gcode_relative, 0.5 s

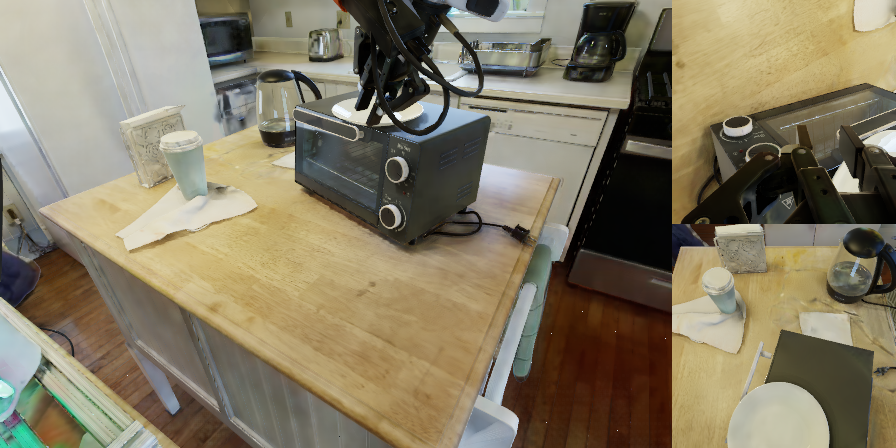R 486 -318 269, 15 46 -88, 36 80 48, 28. Camera 24 -564 413, 70 47 -54, 54 -84 -4

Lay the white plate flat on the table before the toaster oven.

G91 G1 X41.9 Y-47.2 Z3.9 A11.5 B-6.2 C-4.2 S28.0
